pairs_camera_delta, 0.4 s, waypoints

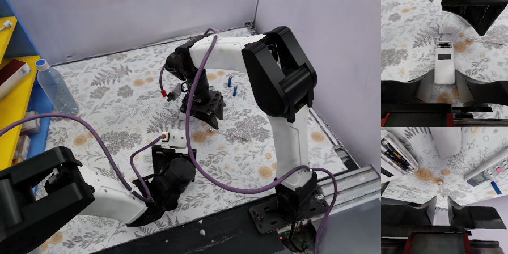R 75 -18 808, 18 58 79, 44 -77 46, 31. L -37 88 768, 11 -55 83, 99 9 -7, 55. Camera 702, 0 -57 -82

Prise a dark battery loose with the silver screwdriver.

R: position x=+10 y=+4 z=-7 rotation rx=-4.5 ry=-2.1 rz=-6.1 grip=-1 | L: rotation rx=+0.0 ry=+0.0 rz=+0.1 grip=-15
